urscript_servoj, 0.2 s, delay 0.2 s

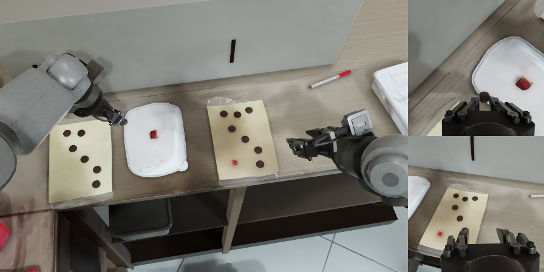R joints 53 8 -89 126 119 -36 39, 497 -255 154, 62 17 -77, 26 -97 0, 53. L joints -46 -75 123 -54 -103 30 34, 678 166 38, 22 -25 -94, -74 -67 1, 20. Camera 118 27 916, 48 -8 -88, -16 -99 0
servoj([0.9262, 0.1479, -1.5510, 2.1992, 2.0756, -0.6281, 0.6810]) # right
rq_move(103) # right
servoj([-0.7950, -1.3007, 2.1504, -0.9441, -1.8036, 0.5204, 0.5956]) # left
rq_move(199) # left

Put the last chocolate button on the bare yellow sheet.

servoj([-0.7936, -1.2354, 2.1945, -0.8946, -1.7604, 0.4860, 0.6709]) # left
rq_move(232) # left
